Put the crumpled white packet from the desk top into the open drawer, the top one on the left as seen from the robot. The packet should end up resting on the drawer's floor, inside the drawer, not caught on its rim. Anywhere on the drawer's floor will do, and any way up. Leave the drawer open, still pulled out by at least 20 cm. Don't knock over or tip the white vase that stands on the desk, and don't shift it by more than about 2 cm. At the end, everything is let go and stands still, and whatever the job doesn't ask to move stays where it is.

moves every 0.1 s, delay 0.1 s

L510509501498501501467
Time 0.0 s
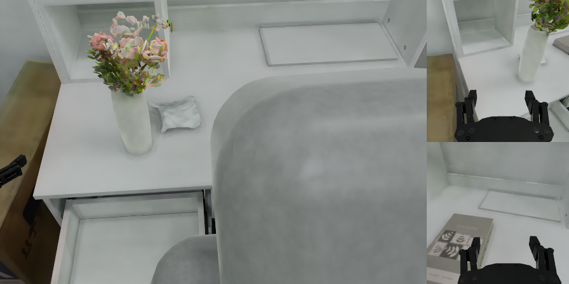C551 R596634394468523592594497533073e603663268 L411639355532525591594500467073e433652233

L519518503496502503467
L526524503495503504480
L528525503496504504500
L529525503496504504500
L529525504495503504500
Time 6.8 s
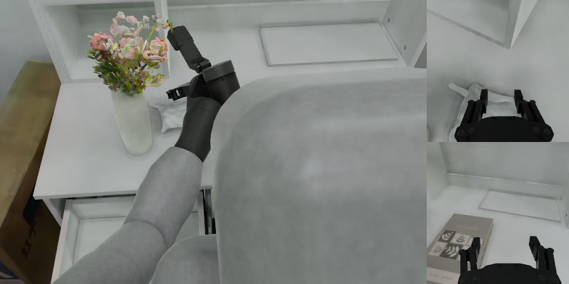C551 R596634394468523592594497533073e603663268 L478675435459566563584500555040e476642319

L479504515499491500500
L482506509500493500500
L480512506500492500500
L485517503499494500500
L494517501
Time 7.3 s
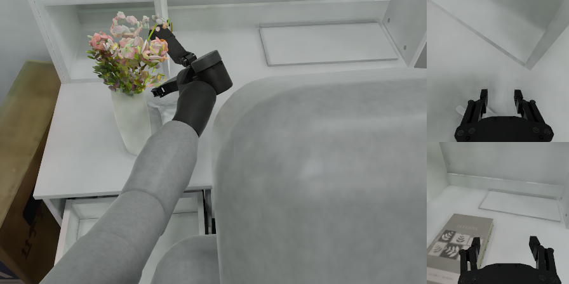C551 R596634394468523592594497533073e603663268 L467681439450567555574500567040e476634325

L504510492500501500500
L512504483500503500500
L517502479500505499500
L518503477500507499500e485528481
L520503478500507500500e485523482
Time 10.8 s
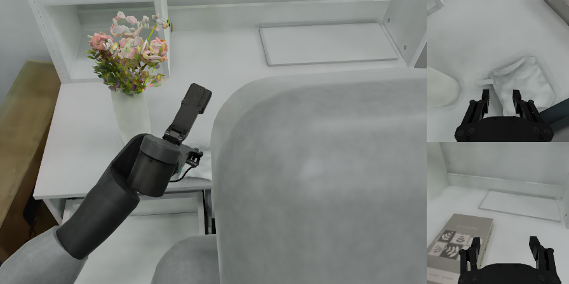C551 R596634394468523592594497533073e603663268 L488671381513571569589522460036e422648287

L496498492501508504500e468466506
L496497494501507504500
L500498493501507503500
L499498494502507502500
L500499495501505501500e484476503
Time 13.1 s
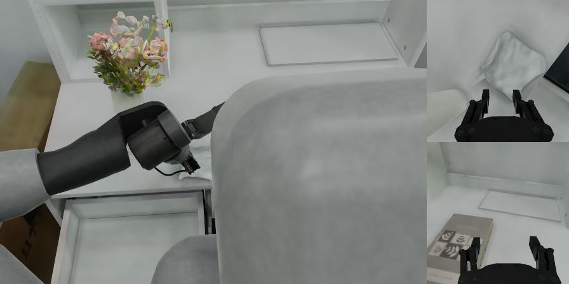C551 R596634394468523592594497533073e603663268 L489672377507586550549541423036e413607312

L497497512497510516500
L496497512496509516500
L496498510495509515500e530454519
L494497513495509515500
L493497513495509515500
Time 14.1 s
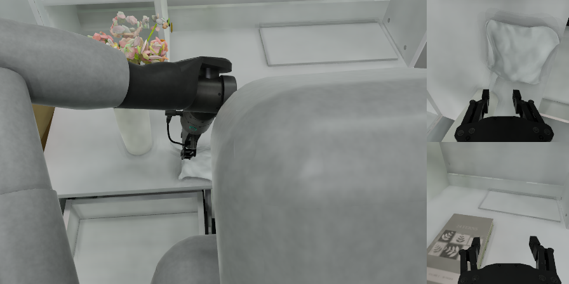C551 R596634394468523592594497533073e603663268 L485672386475591533498534406036e447566328

L496498507498503508500
L496499507498503508500
L498499507499504507500
L497499506499503506500e509503503
L497499506498503506500e507506504
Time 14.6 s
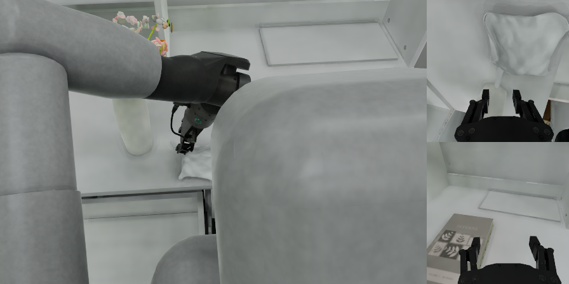C551 R596634394468523592594497533073e603663268 L483671389465588532487529405036e457563329

L500501502498501503500
L502501500
L500501500
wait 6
L496510502
L492520504
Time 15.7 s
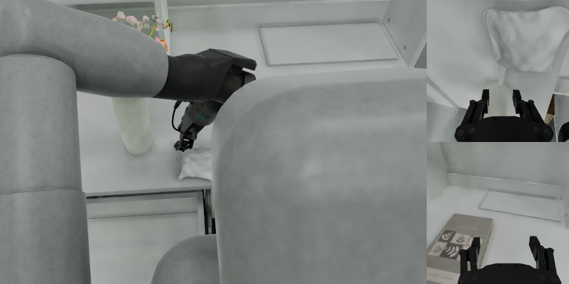C551 R596634394468523592594497533073e603663268 L483673390463588531486527405036e457566330

L490524504
L490524505e485525507
L492519505e484524506
L495517501
L499507501500500498464
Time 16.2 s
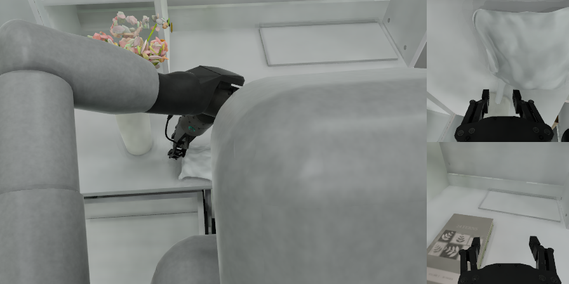C551 R596634394468523592594497533073e603663268 L478683392463588531486527405036e454574333

L500502501500500499464
L501500500500500499478
L501500500500500500492
L501500501500500500493
L501500500500500500493
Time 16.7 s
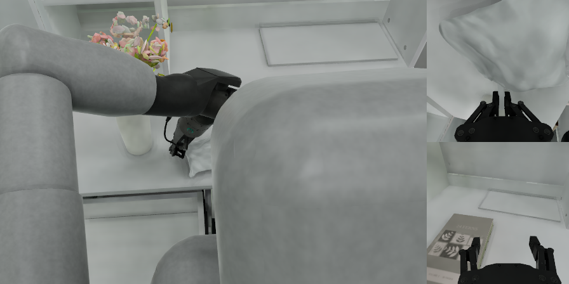C551 R596634394468523592594497533073e603663268 L478684392464588531486527405007e453575333

L502492497
L503485495
L505477494
L505474493
L505476494e493487494
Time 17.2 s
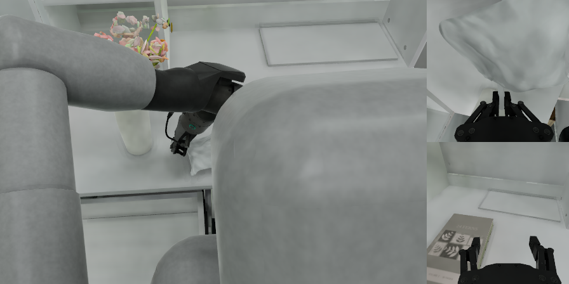C551 R596634394468523592594497533073e603663268 L480676389463588530486527405007e453571332

L505479495e494490495
L504488496
L501495500
hold
hold
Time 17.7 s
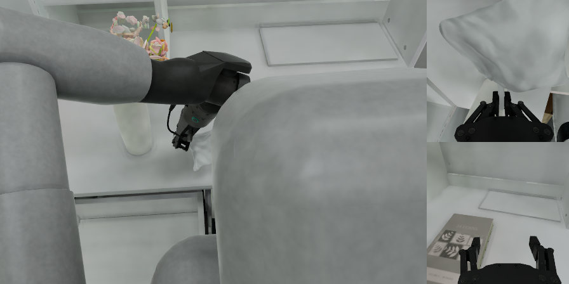C551 R596634394468523592594497533073e603663268 L481671388464588530486527405007e449568329

hold
L494497489
L489496478499498499493
L486496472499497498493
L485495470499498498493
L486496470499498499493
L485496472499498499493
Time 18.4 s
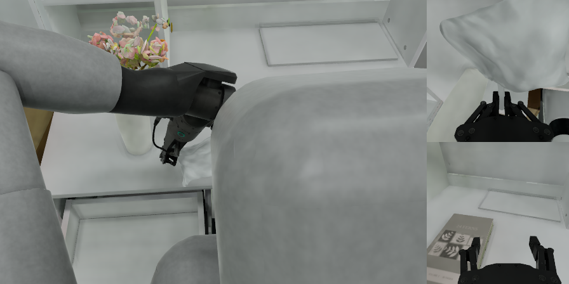C551 R596634394468523592594497533073e603663268 L474670374464589528491526404007e440565325

L484496470499498498493
L482496470499497498493e485482483
L487496483
L485496486500499500493
L479498479500498500493
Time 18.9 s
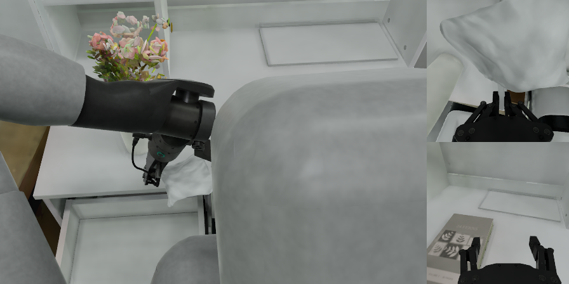C551 R596634394468523592594497533073e603663268 L467668361465590525495525403007e432561318

L475498473499497500493
L485498484
L482499489500499499493
L473500486500498499493
L468500481500497500493e479492475
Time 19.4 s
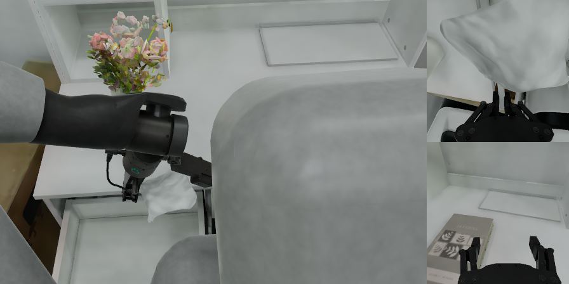C551 R596634394468523592594497533073e603663268 L456668352465591523498524403007e423559310

L482500488e490494485
L480502492
L471504491500499500493
L465506487499497500493
L472516487499497499493
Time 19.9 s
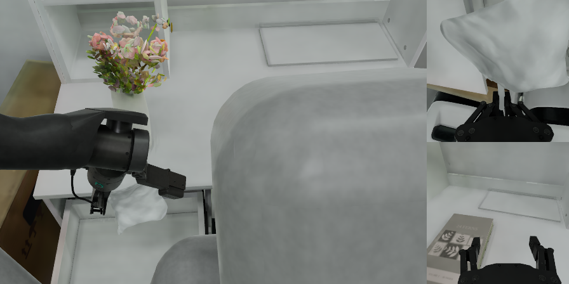C551 R596634394468523592594497533073e603663268 L441669347464590523499525403007e412563299

L476525487499497499493
L477528486498497499493
L484532488498498499493e482536486
L490536492e490533496
L492538493
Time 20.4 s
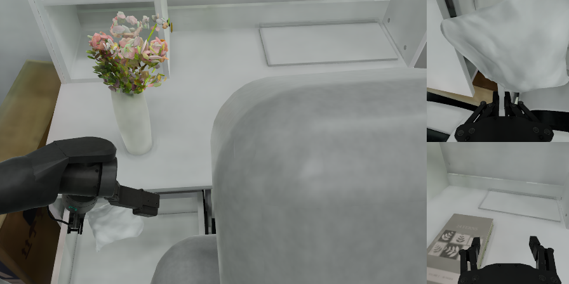C551 R596634394468523592594497533073e603663268 L432683343464591522502525403007e400581291

L495538496
L498538497
L500538498e500532506
L500523498e499524501
L499525494
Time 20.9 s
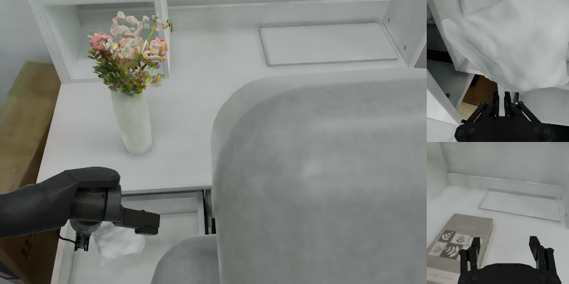C551 R596634394468523592594497533073e603663268 L431700342464591521502524403007e400594294

L499532499
L500538497
L500523498
L500523498
L500530501
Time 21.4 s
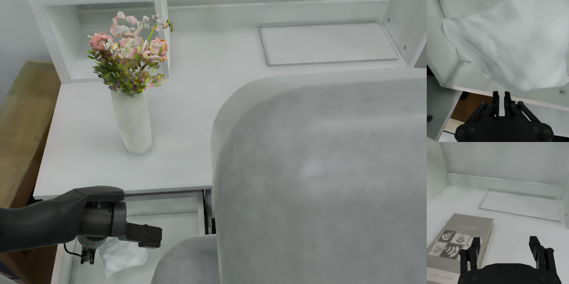C551 R596634394468523592594497533073e603663268 L431713342464591522503524403007e401603297

L500532498
L500526498
L500521499
L500518499
L500514499
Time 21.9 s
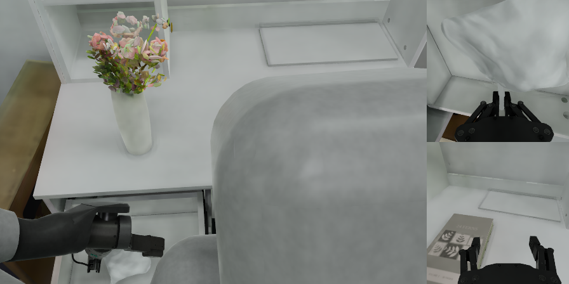C551 R596634394468523592594497533073e603663268 L431725342464591521503524403007e404610299

L500510499
L500508500
L500507500
L500507500
L500507500
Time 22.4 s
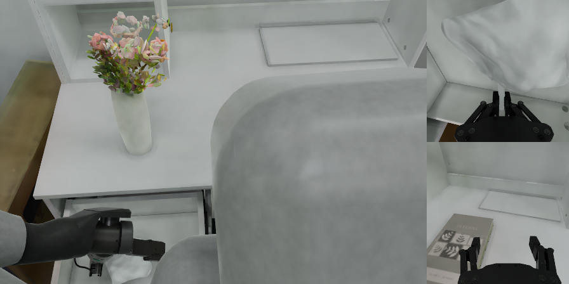C551 R596634394468523592594497533073e603663268 L431729342464591521503524403007e405613300

L501506500
L501506500
L501505501
L500503500
hold
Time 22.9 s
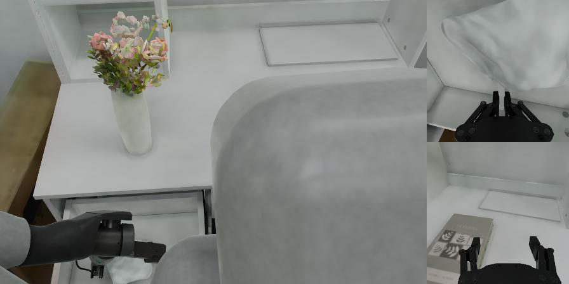C551 R596634394468523592594497533073e603663268 L431732342464591521503524403007e406615300

hold
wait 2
L500500501500500500528
L500500501500500500528
L500500500500500500521
L500500500500500500505
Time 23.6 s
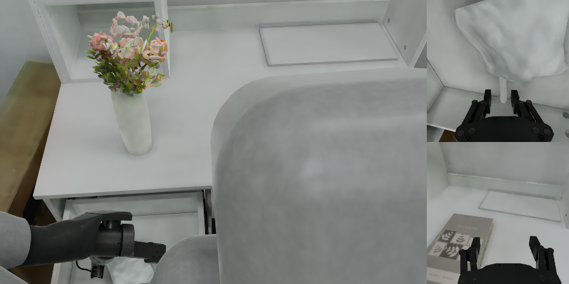C551 R596634394468523592594497533073e603663268 L431732342464591521503524403033e406614300

hold
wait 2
L503488499
L505477497
L507462497
L507454497
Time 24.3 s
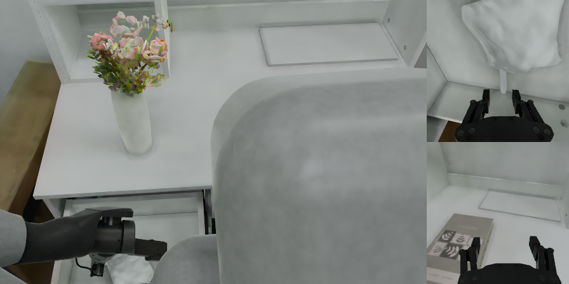C551 R596634394468523592594497533073e603663268 L432723340464591520503523403034e404609299

L506448501501500499500
L504445503
L502445506
L500446507e503448501
L499452507e502458496
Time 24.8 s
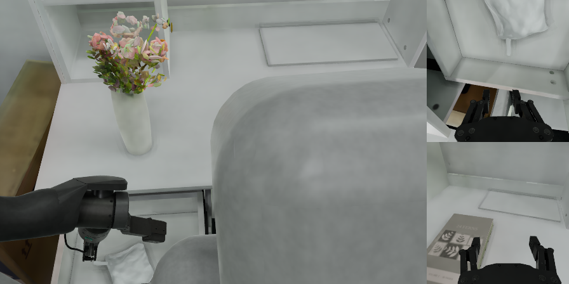C551 R596634394468523592594497533073e603663268 L434697339465592519504522402034e401591296

L499457509
L500466505
L500472505
L500485503e496498491
L500495502e496505495
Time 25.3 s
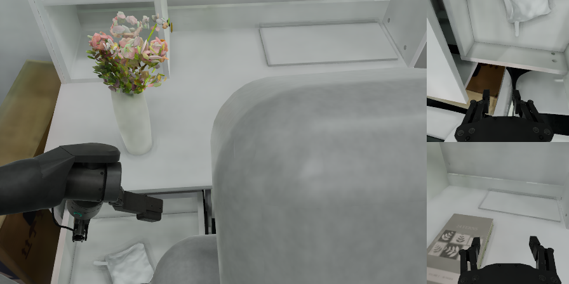C551 R596634394468523592594497533073e603663268 L434682343464591522503524403034e401579293

L501501497
L500500498
hold
hold
hold
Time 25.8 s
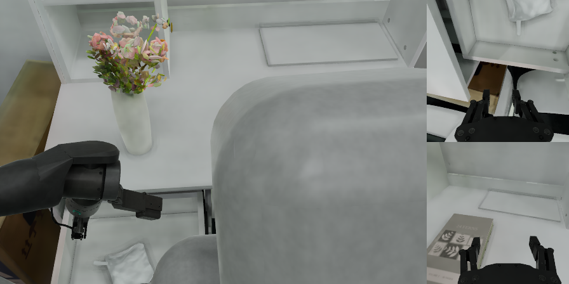C551 R596634394468523592594497533073e603663268 L434682342464591521503524403034e401580292

hold
hold
hold
hold
hold
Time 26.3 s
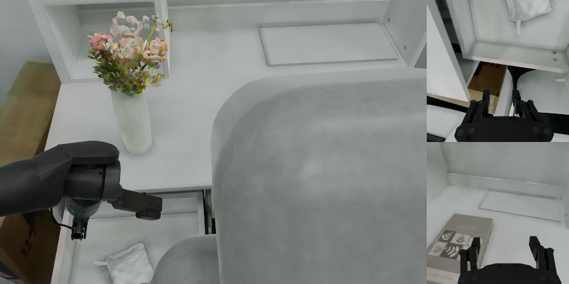C551 R596634394468523592594497533073e603663268 L434682342464591521503524403034e401580292

hold
hold
hold
hold
hold
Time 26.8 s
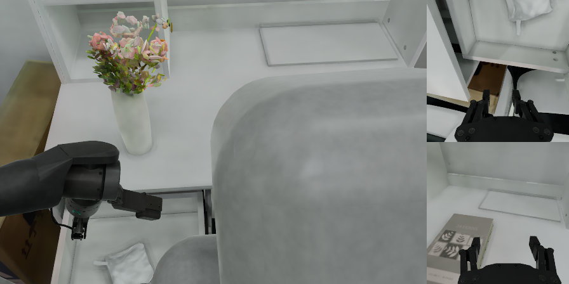C551 R596634394468523592594497533073e603663268 L434682342464591521503524403034e401580292

done
